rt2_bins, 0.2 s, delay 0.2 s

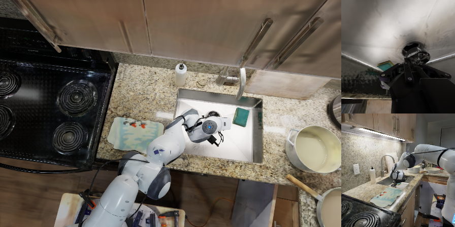R 661 -514 -96, 36 -30 -88, 62 79 -2, 6. Camera 294 -253 1131, 30 3 -95, 12 -99 0

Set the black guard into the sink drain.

0 128 128 129 128 128 128 254
